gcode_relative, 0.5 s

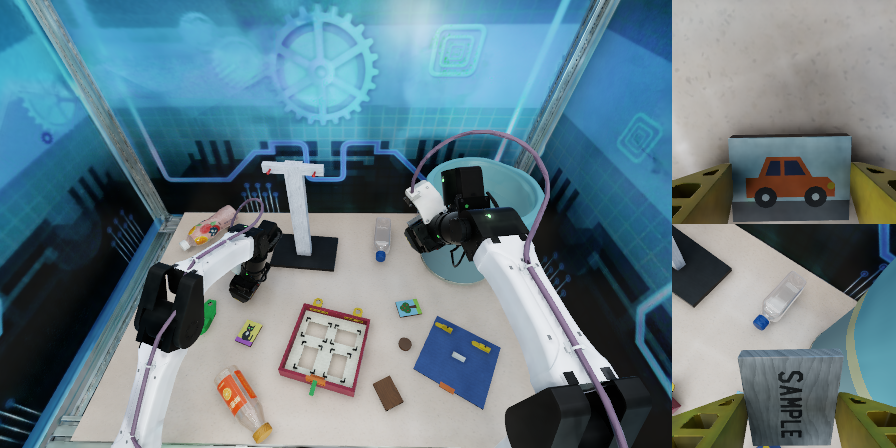R 441 -238 289, 67 15 -73, 47 -84 26, 45. L 466 213 14, 10 32 -94, 94 -34 -1, 61. Camera -42 -63 807, 69 3 -72, 2 -100 -1

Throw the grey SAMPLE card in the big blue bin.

T1 G91 G1 X27.6 Y-32.6 Z12.5 A3.6 B-1.8 C-6.2 S0.0
T2 G91 G1 X0.0 Y0.0 Z0.0 A0.0 B0.0 C0.0 S19.8
